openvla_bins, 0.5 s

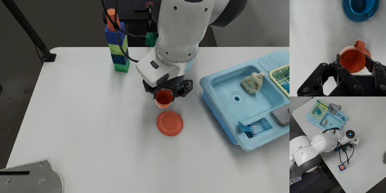R 63 1 517, -2 48 88, 99 14 -6, 57. Camera 558, 0 -46 -89

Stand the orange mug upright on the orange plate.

139 158 131 127 129 129 50
